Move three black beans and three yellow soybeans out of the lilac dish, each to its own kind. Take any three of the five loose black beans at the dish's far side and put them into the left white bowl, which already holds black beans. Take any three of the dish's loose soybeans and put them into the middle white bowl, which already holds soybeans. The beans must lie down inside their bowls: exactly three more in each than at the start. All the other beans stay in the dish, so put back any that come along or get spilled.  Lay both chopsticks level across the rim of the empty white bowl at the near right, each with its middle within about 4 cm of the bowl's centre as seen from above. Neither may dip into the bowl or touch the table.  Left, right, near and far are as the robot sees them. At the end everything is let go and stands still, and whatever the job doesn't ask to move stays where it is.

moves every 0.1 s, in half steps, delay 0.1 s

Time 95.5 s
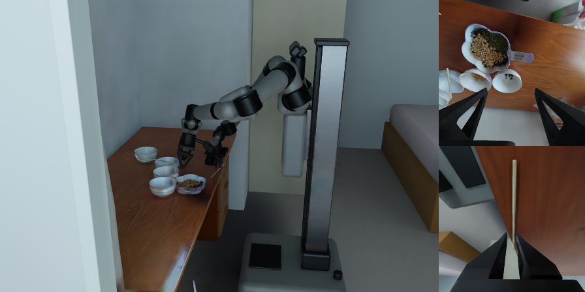C520 R501707741510597522406502534017e545623779 L464674671479598499503500400088e527591609

R496500502
R496500502
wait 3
R498506502
R498512502
R500516502
R502516498498498500500
R502512498
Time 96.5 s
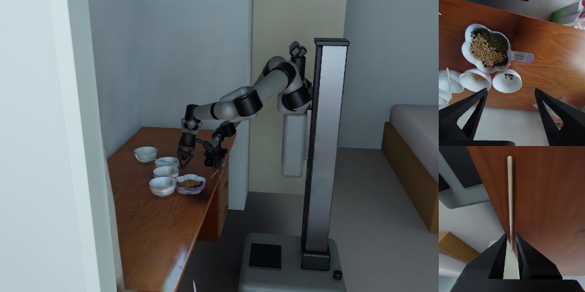C520 R500709742509597523406501533017e546624779 L464674671479598499503500400088e527591609

R502510500
R504508501
R502506502
R502504502
hold
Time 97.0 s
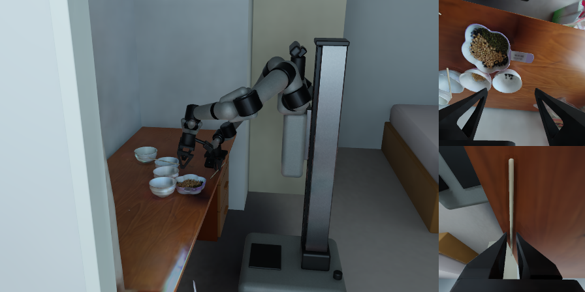C520 R500710741509597522405501532017e546626779 L464674671479598499503500400088e527591609

R500502500500502500495
R502502502502502500495
R502502500500500500494
R502500500500500500495
R504502501500500500495
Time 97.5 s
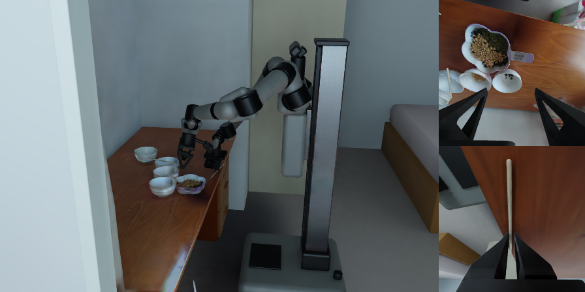C520 R500711742509597522405501533009e546626779 L464674671479598499503500400088e527591609

R502500502500500500495
hold
hold
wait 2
R502490502500500500506
R502478502
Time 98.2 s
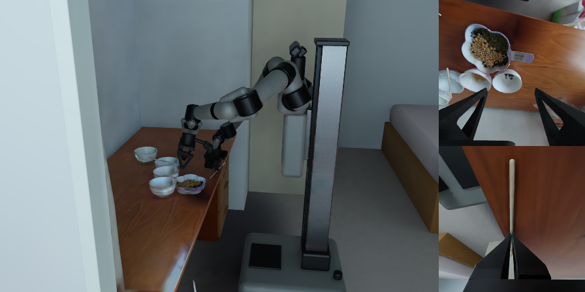C520 R500711741509597522405501532003e546625779 L464674671479598499503500400088e527591609

R498454502
R499434504
R498428502
R501430504
R502446504
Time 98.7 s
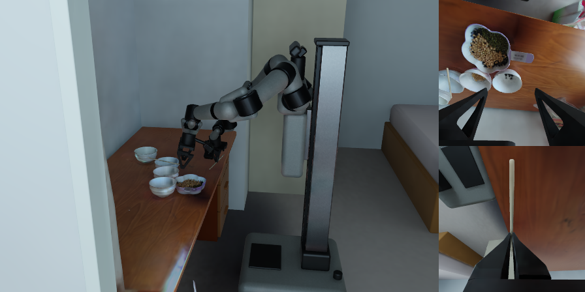C520 R499698741507597522405499532003e545617781 L464674671479598499503500400088e527591609

R502462504
R504484503
R506494501
R508500501
R506500501
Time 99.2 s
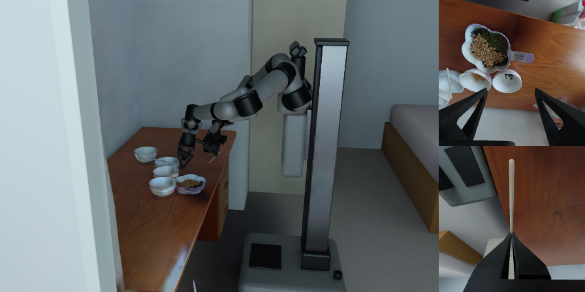C520 R499691741506597522405499532003e544612782 L464674671479598499503500400088e527591609

R506500501
R506500501
R504498501
hold
hold
hold
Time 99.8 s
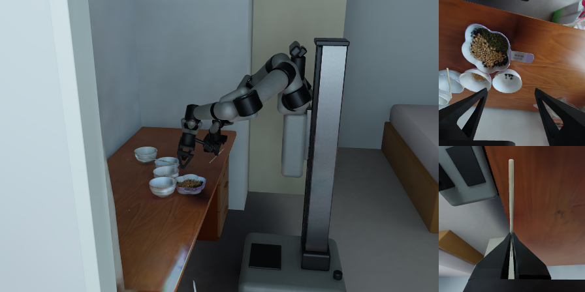C520 R499691742507597522405500533003e544611782 L464674671479598499503500400088e527591609

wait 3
R490500499500494500500
R482500498500488500500
R463496497500476500500
R447496497502468500500
R437494496502462502500
R434492492500460502500
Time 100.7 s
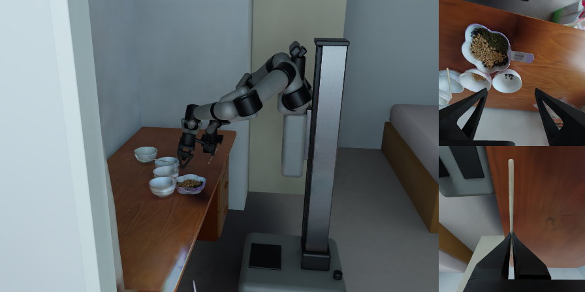C520 R494692742506597524401502515003e544609782 L464674671479598499503500400088e527591609

R430490491499458504500
R425488496499460506500
R429490497501460506500e487484492
R429490495501460506500e485486490
R428488489499460504500
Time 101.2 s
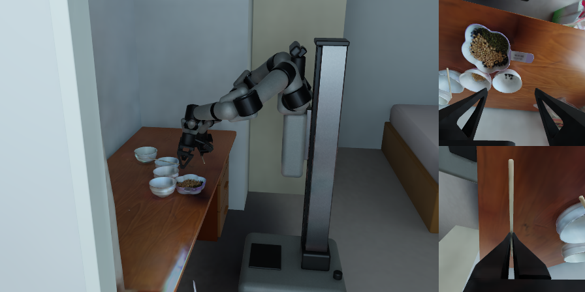C520 R481691741498597524402503482003e542606782 L464674671479598499503500400088e527591609

R430490487498460502500
R428490489499460504500
R428488489499458506500
R430488489499458504500
R430490489499458504500
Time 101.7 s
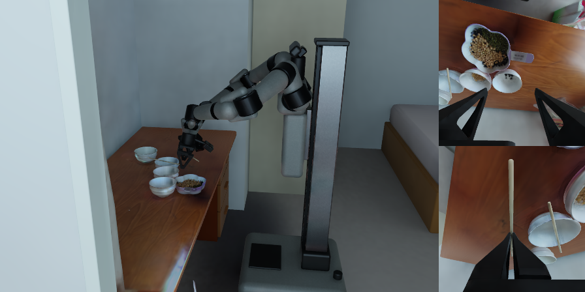C520 R464690740490597520416503445003e538605778 L464674671479598499503500400088e527591609

R428488487499460504500
R430490487499460504500
R431490485499460504500
R439492484499462504500
R459494483498476502500
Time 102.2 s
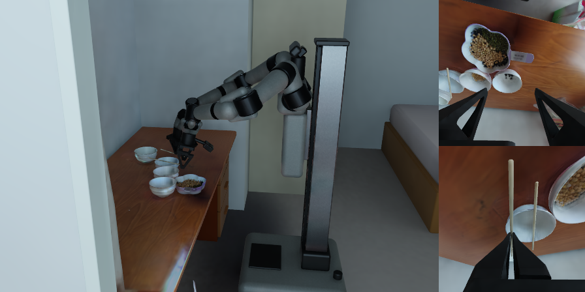C520 R448689740483597515440502420003e532606771 L464674671479598499503500400088e527591609

R470500484498482502500
R470508486498480502500
R476506489498486502500
R490512487498494500500
R494516489
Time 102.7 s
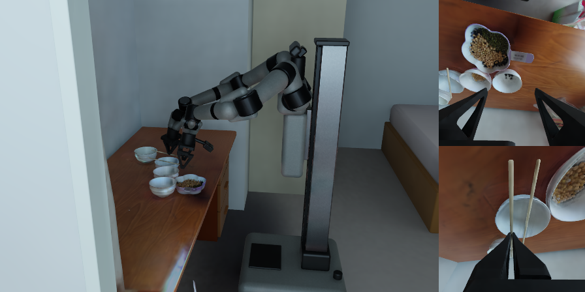C520 R441689740480597513451502413003e527607764 L464674671479598499503500400088e527591609

R496518488
R499520492
R499516490
R499510490
R497510490
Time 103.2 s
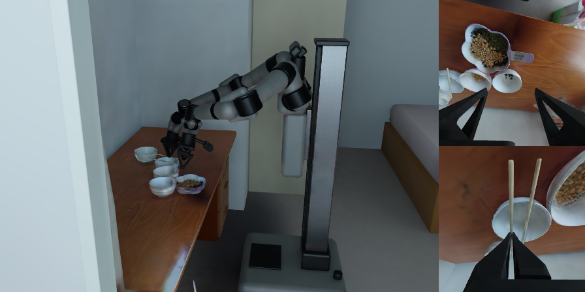C520 R441692739480597513452502412003e526609762 L464674671479598499503500400088e527591609

R497514492
R499514492
R501508490496496501515
R499502490496496501515
R497502494498498500509
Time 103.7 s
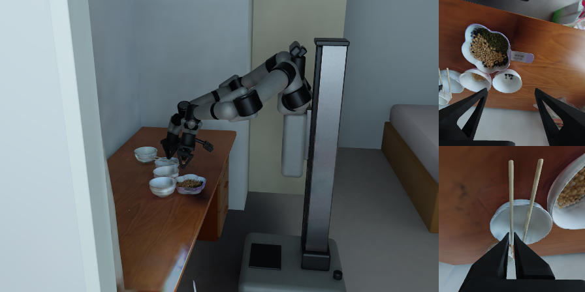C520 R441694739479597513452501412008e526610762 L464674671479598499503500400088e527591609

R498502496
R499502494
R499502494
R499502496
hold
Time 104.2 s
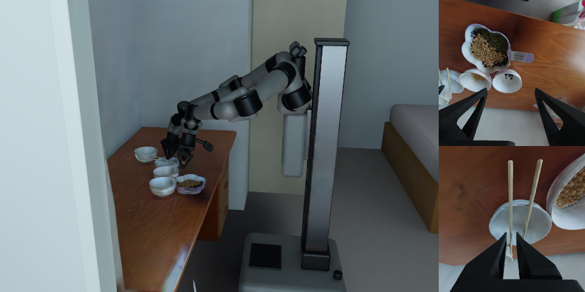C520 R441694738479597512453501412017e526610762 L464674671479598499503500400088e527591609

hold
hold
R500482500
R500464500
R513432508
R521406525
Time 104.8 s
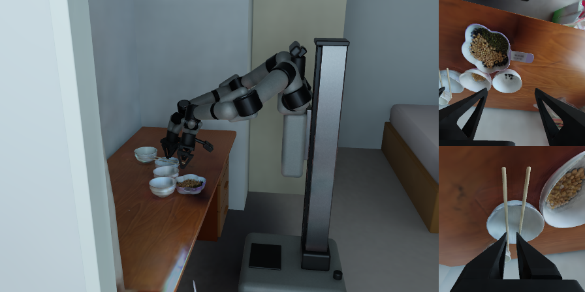C520 R441690736479597509454499411017e527608764 L464674671479598499503500400088e527591609

R545412549504504501540
R565432562504504501540
R560458561504504499540
R541472551504506499539
R522486527504504498527
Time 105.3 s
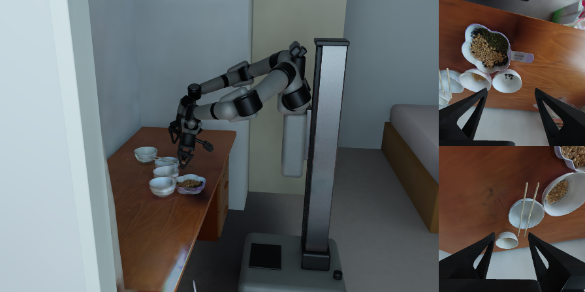C520 R452673744478597510454499411070e537596777 L464674671479598499503500400088e527591609

R509492507502502498511
R504498501
R504500501
R504500501
R504500501
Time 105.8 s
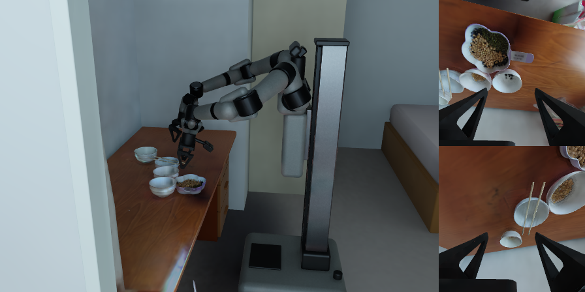C520 R454672746478597511454499411089e539594779 L464674671479598499503500400088e527591609

R502500504
hold
hold
hold
hold
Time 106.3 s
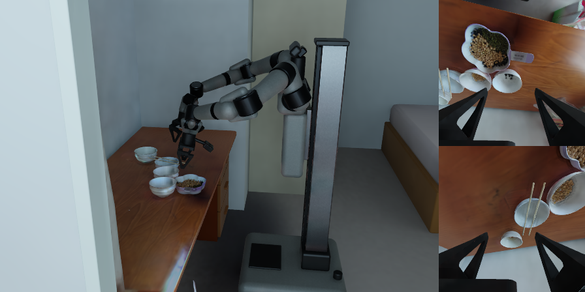C520 R454672746479597511453500412089e539594779 L464674671479598499503500400088e527591609

hold
hold
hold
hold
hold
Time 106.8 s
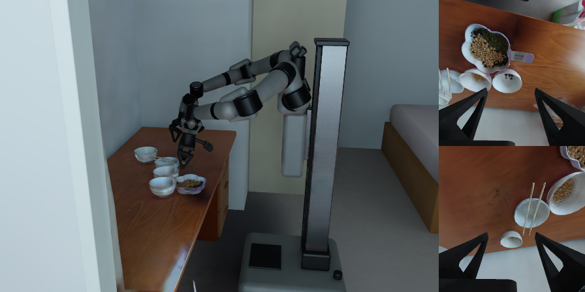C520 R454672746479597511453500412089e539594779 L464674671479598499503500400088e527591609

hold
hold
hold
hold
hold
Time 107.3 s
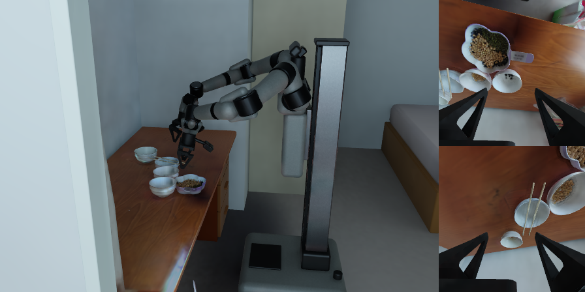C520 R454672746479597511453500412089e539594779 L464674671479598499503500400088e527591609

done
